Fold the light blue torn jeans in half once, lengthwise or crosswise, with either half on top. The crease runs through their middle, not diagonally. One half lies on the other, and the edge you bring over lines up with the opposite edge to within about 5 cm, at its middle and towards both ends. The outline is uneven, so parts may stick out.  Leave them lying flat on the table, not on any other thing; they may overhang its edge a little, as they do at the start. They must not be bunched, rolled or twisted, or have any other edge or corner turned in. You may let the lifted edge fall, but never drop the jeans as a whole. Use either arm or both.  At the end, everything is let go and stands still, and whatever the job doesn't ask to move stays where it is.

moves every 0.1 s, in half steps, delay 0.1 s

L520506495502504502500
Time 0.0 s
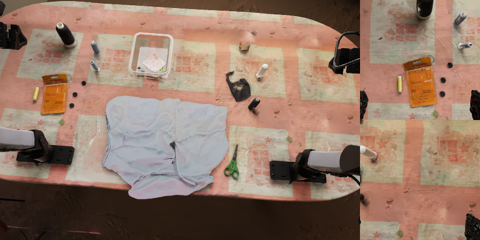C570 R628660352501590543600502494094 L376660373505589546600498493094

L539510491504510503500
L562514482511516507500
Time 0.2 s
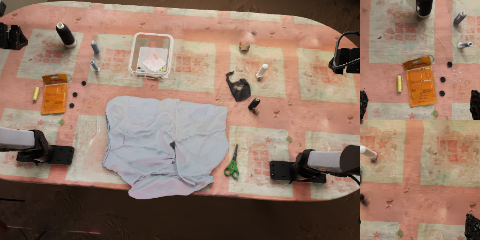C570 R628660352501590543600502494094 L378663372507590543599497490094

L574504476519516510500
L560494480523512509500
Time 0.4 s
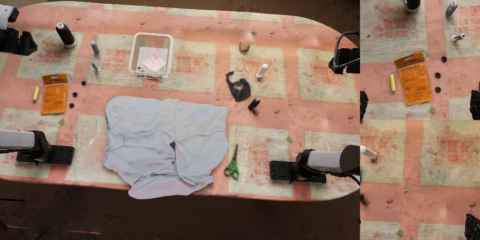C570 R628660352501590543600502494094 L385665369509590543598499482094

L556492483525508507492
L554498485523508507492
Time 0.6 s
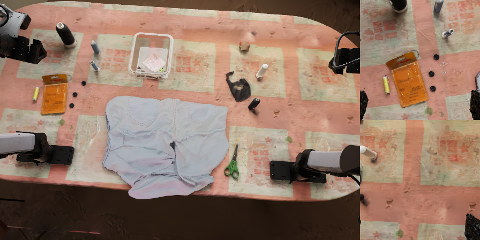C570 R628660352501590543600502494094 L391666367509588547597502476090

L566504479523510507500
L545494488521504505500
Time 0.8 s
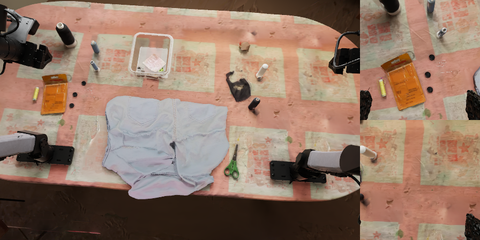C570 R628660352501590543600502494094 L398668364511587548595505469086

L541492487523502505500
L544494482525502505500
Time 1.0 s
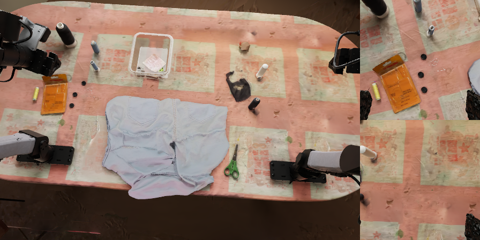C570 R628660352501590543600502494094 L401669362511586550594508466086

L559502470525508505500
L540494481520502501500
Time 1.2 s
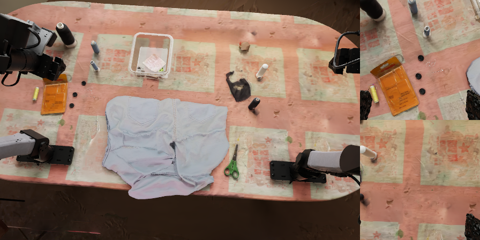C570 R628660352501590543600502494094 L408671358512585551591511459086

L534492483522498501493
L540494481522500501493
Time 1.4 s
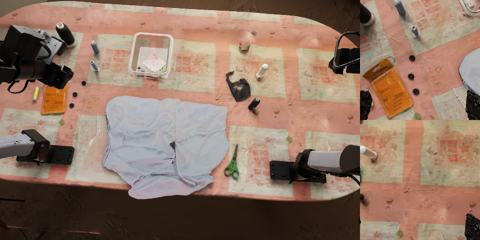C570 R628660352501590543600502494094 L411672356512584553590514458083

L556502464525508503500
L536494479522502499500
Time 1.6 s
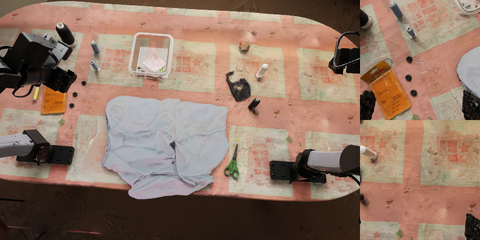C570 R628660352501590543600502494094 L417674351514583554585518451080

L532494480522498499500
L535494475524498499500
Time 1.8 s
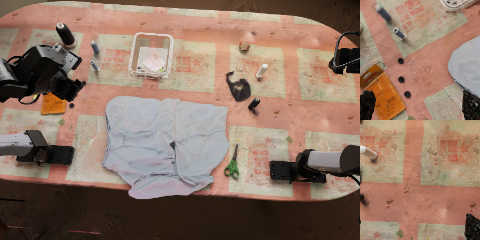C570 R628660352501590543600502494094 L420675349514581556584520449080

L551500461524506501500
L533498475520500499500
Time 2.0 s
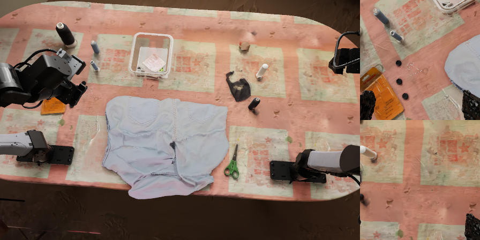C570 R628660352501590543600502494094 L426675344518579558579524444080

L530500480520498499493
L535506473520500501493
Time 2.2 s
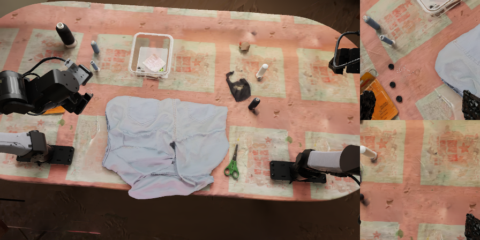C570 R628660352501590543600502494094 L428676342519577561578526443077

L547512458521508503500
L533508472516502502500
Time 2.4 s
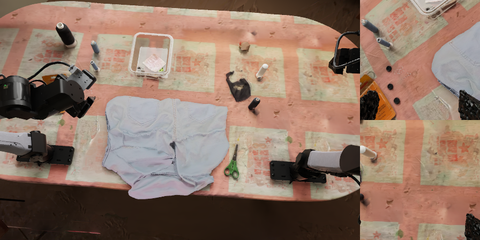C570 R628660352501590543600502494094 L433678336521576562574529439073

L529506472518500502500
L532504468520502501500
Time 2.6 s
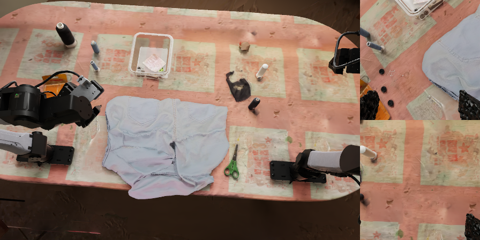C570 R628660352501590543600502494094 L436679334522575563572531438073

L542510452521508505500
L526506468519504504500
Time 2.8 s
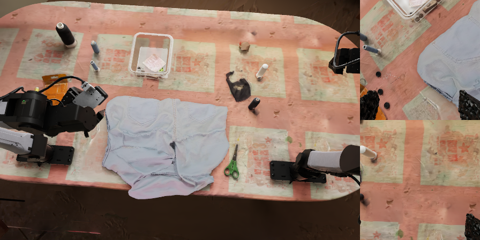C570 R628660352501590543600502494094 L441681328525573563567534434073

L522504471519502504493
L524502465521506503493
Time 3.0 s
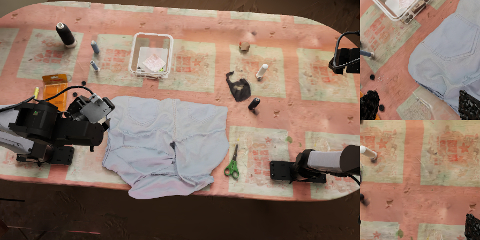C570 R628660352501590543600502494094 L443682325526572564566536434070

L536508449523512505500
L526500464519506504500
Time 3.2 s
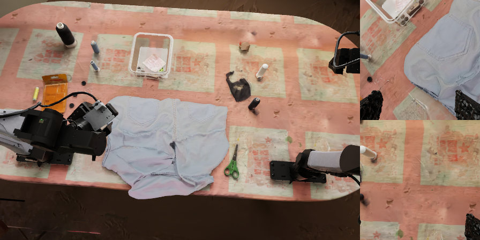C570 R628660352501590543600502494094 L447685319528571565560540431067

L526496468520506501500
L531492462520508499500
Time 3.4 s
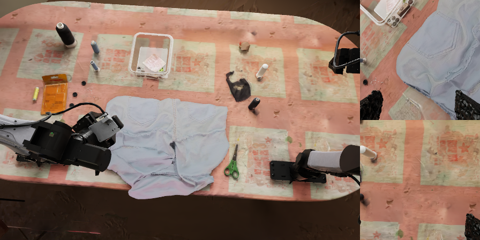C570 R628660352501590543600502494094 L449687316528570566558543430067

L539494446522514501500
L529490462518510500500
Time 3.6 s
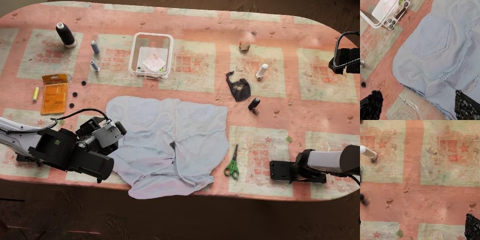C570 R628660352501590543600502494094 L452689310531569566553546428067

L528490464520510499493
L531492458520512499493
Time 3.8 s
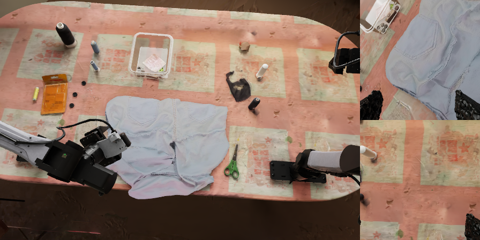C570 R628660352501590543600502494094 L454691307532568567550548428064

L541498440522516501500
L531496458520512499500
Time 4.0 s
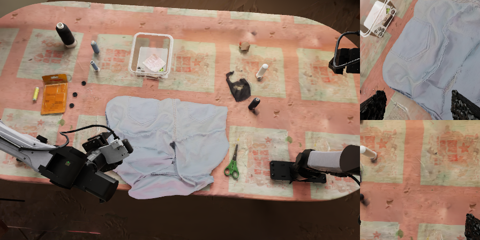C570 R628660352501590543600502494094 L457693301534566567544551426060

L529496460520512499500
L532494455520512497500
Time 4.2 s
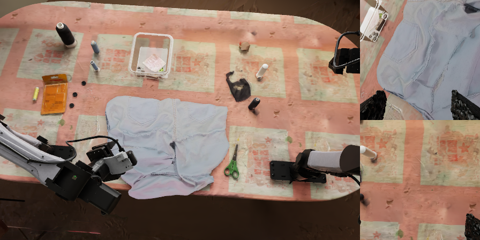C570 R628660352501590543600502494094 L459695297535565567541554426060

L540502438520518499500
L532498453518514500500
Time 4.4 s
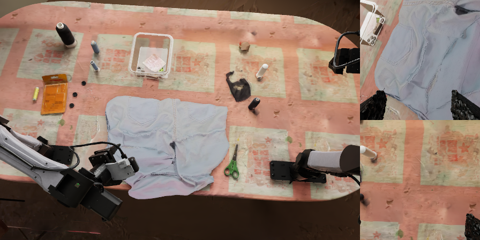C570 R628660352501590543600502494094 L462696291538564567536557426060

L530502456518514498500
L536502449518516498500
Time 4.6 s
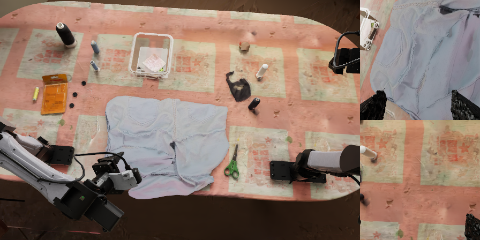C570 R628660352501590543600502494094 L463698288539563567532559426060

L540512434520520499500
L533506447518516498500
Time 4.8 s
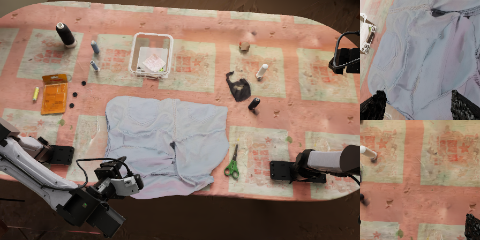C570 R628660352501590543600502494094 L465701282541562567528561426060

L532510451518518500500
L532512449520520499500
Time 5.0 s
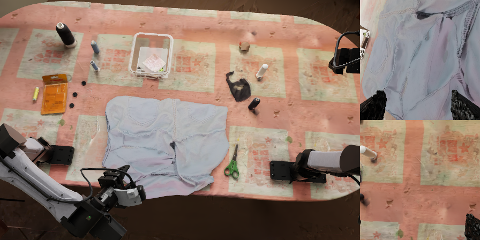C570 R628660352501590543600502494094 L467704279543561567525563426060

L538522435522524501500
L529516448520520499500
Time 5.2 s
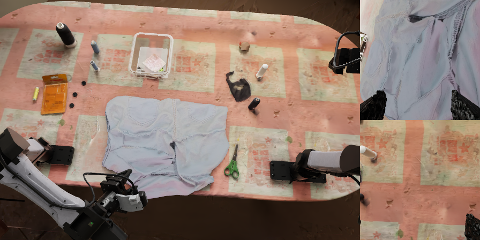C570 R628660352501590543600502494094 L469707274545560566520565427060

L528520452520520499500
L528524454520522499500
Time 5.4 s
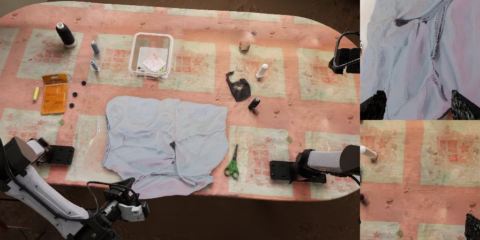C570 R628660352501590543600502494094 L470710270547559565516567428060

L531534447520524501500
L524528454518520502500
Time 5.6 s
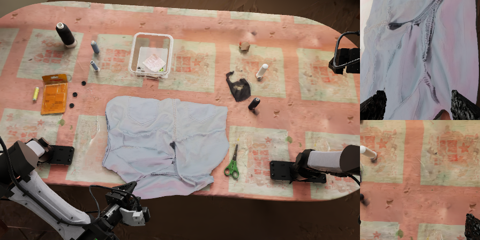C570 R628660352501590543600502494094 L471714266549558565511570429060

L522526465518518500500
L519520475516516498500
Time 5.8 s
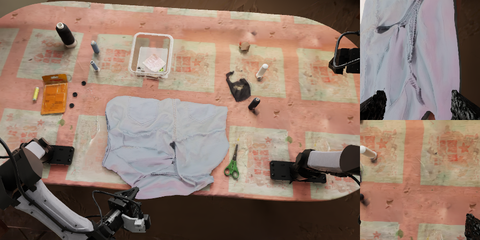C570 R628660352501590543600502494094 L472718263551558564506571430060

L518520482516516498500
L514520484516516498500
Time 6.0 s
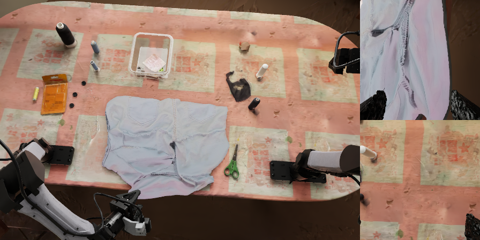C570 R628660352501590543600502494094 L473720261553558562504571430060

L511520491518514498500
L505520495518512500500
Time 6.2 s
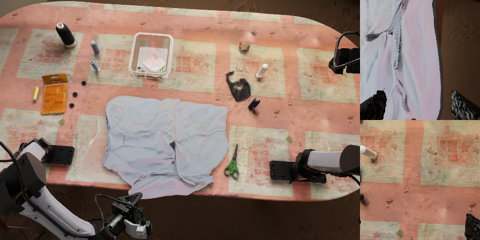C570 R628660352501590543600502494094 L474722260555557561503571430060

L502520500518510502500
L502516502518510502500
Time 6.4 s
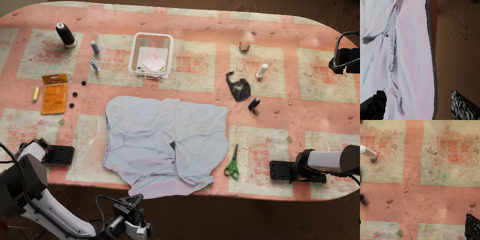C570 R628660352501590543600502494094 L474723259555557561501572431060

L500516502518510500500
L500516500518510500500
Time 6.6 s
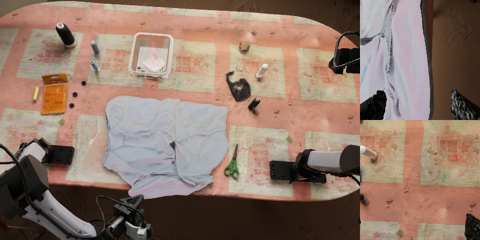C570 R628660352501590543600502494094 L474725258556557560500572431060

L500512502518508500500
L501506504516506500500
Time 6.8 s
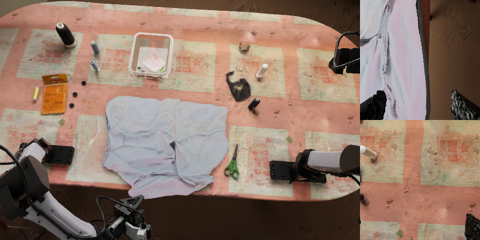C570 R628660352501590543600502494094 L474726258557557560499573432060

L499502508516504500500
L499498508516504498500
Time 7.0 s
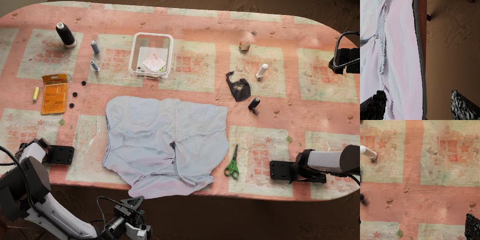C570 R628660352501590543600502494094 L474726258557557560498573432060

L499498508516504498500
L499498508516504498500
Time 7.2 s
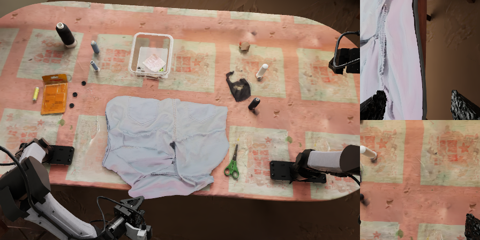C570 R628660352501590543600502494094 L474726258557556560499574432060

L499500508514504500500
L497500506510502501500
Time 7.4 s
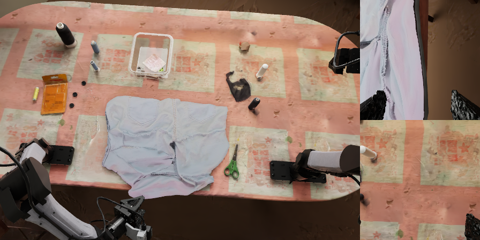C570 R628660352501590543600502494094 L474726258558554561498576435060

L497498506506500501500
L497498504
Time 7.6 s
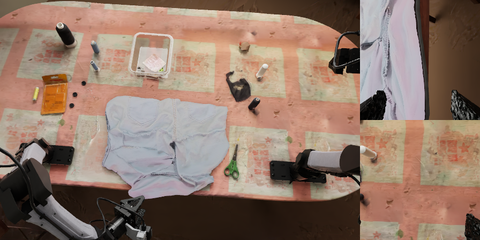C570 R628660352501590543600502494094 L475726258559553562498577436060

L497498504
L496500503
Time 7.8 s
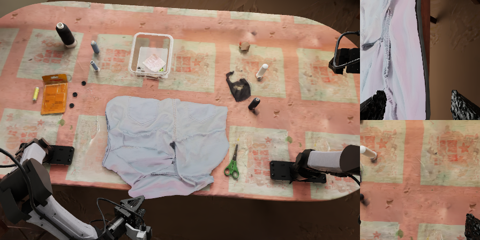C570 R628660352501590543600502494094 L475726258559552562499577436060

L496500503
hold
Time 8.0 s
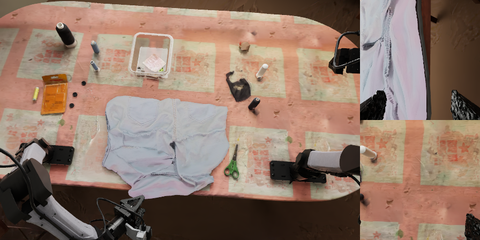C570 R628660352501590543600502494094 L474726259558552562498578437060

hold
hold
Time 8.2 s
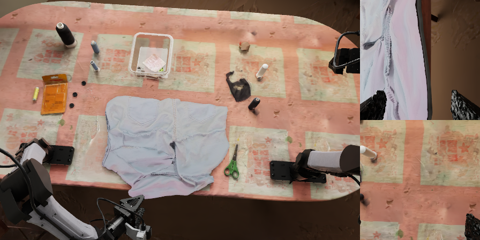C570 R628660352501590543600502494094 L474726259558552563497578438060

hold
hold
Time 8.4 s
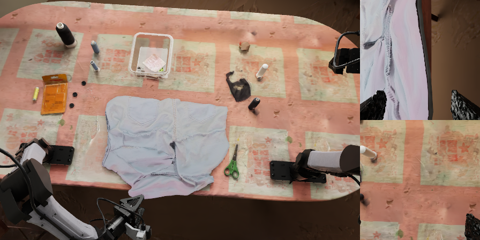C570 R628660352501590543600502494094 L474726259558552563497578438060

L501498496
L504506501502500498500
L505514507508500499500
L511526523518500498500
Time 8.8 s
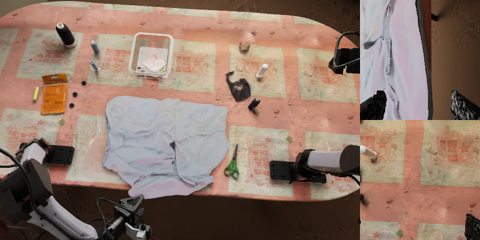C570 R628660352501590543600502494094 L474727259558552563497579439060

L515532536526500497500
L519528540524500495500
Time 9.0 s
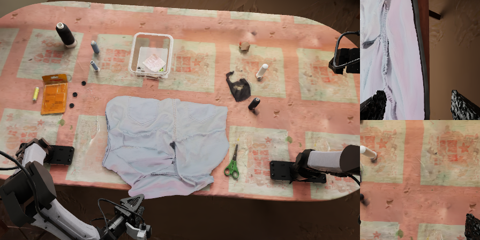C570 R628660352501590543600502494094 L474730261557548566496582444060

L520522542517500494500
L522514542509500495500
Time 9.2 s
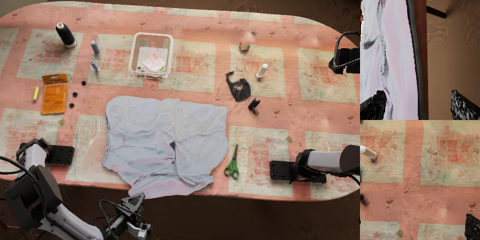C570 R628660352501590543600502494094 L474732263558545568495585448060

L521512540503500494500
L518504526501500494482
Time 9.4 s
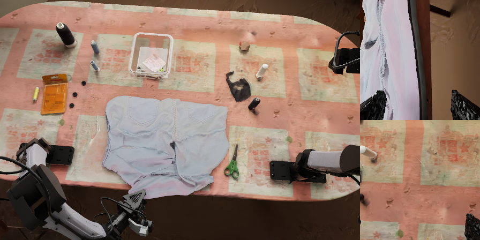C570 R628660352501590543600502494094 L475734266558543569495587450060

L516492514499500494482
L517474506497500492474
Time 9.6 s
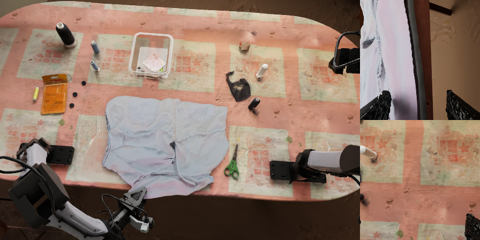C570 R628660352501590543600502494094 L475735267558543570494587451043

L515462508497500492483
L515448510497500492477
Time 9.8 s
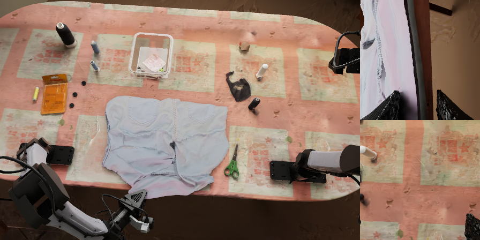C570 R628660352501590543600502494094 L475734268558541570494588453027

L511442511491498493485
L511438511491498493479
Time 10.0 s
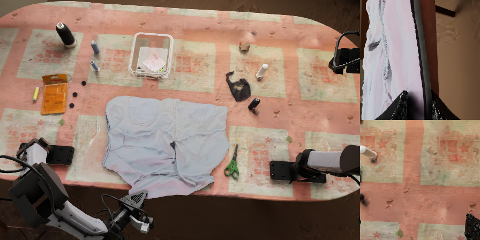C570 R628660352501590543600502494094 L476731267560539570496589454016

L506448513490496497484
L503474510486496502491
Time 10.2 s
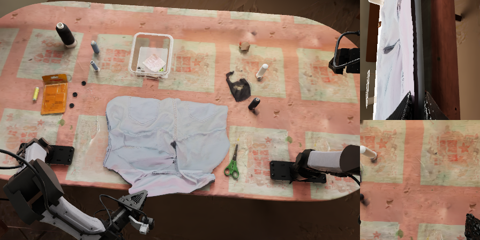C570 R628660352501590543600502494094 L477726268561537570497589455009

L501486508488496502491
L503484508488496502491
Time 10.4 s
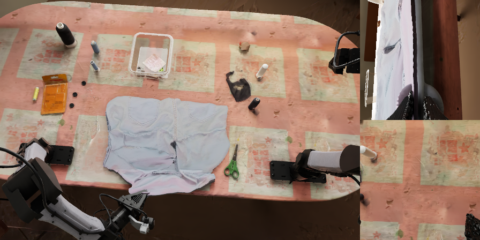C570 R628660352501590543600502494094 L477726268561538570497589455009

L503484508488496502491
L503484510488496502491
L501484508488496502491
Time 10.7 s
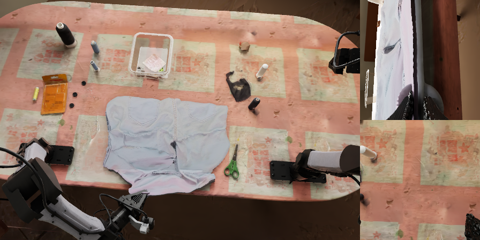C570 R628660352501590543600502494094 L477726268560538570497589454009

L501486508488496502491
L501492508494498499491
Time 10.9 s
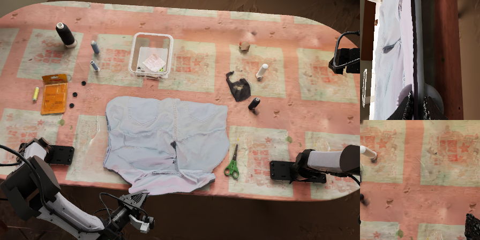C570 R628660352501590543600502494094 L477724268559542569497587451009

L499498506
L499500506
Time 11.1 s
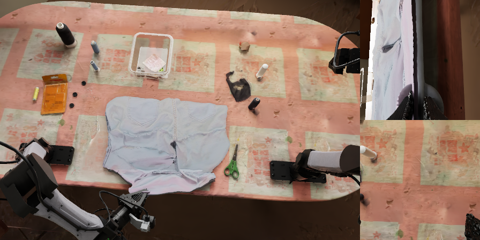C570 R628660352501590543600502494094 L477724268559543568497586449009

L501500504
L501498504
